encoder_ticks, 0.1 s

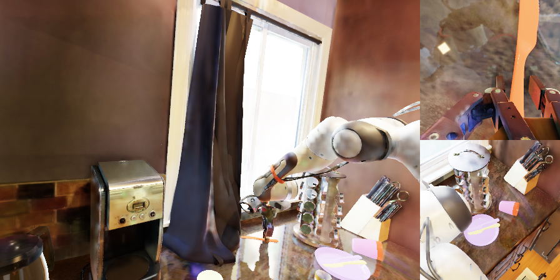R joints 1 40 -13 -101 12 139 109, 646 -123 13, -2 0 -100, 80 -60 -1, 35. Camera 50 619 538, 84 -54 -10, -54 -84 8
2060,2497,1901,898,2179,3632,3290,35

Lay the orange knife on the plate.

2058,2503,1903,898,2179,3647,3282,34
